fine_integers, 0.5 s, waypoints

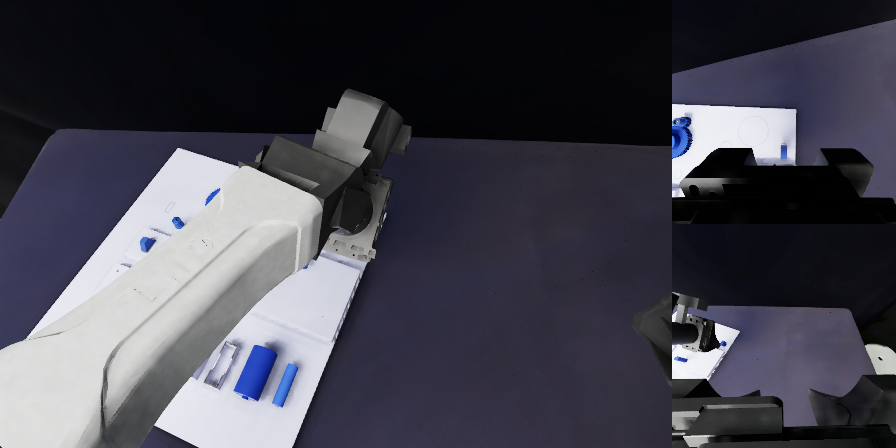R 332 -245 233, 74 2 -68, 2 -100 0, 73. L 483 19 61, 47 -14 -87, -29 -96 0, 26. Camera 225 9 538, 53 5 -85, 5 -100 -3
33246,-24471,23307,-28675,-345,-12608,7331,48333,1872,6078,29346,-4314,7784,2587

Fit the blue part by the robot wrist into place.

33243,-24474,23299,-28685,-334,-12589,7331,49928,1481,4523,29293,-4324,8049,2620
